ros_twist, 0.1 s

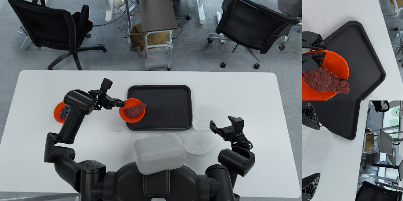R 372 -345 183, 77 19 -61, 25 -97 1, 92. L 466 204 121, 25 -57 -79, -61 -72 32, 4. Camera 9 6 1350, 36 2 -93, 3 -100 -1

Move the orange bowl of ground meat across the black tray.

right_twist: {linear: {x: 0.000, y: 0.000, z: 0.000}, angular: {x: 0.00, y: 0.00, z: 0.00}}
right_gripper: {position: 0.092}
left_twist: {linear: {x: 0.125, y: -0.181, z: -0.061}, angular: {x: 0.02, y: 0.03, z: -0.22}}
left_gripper: {position: 0.000}
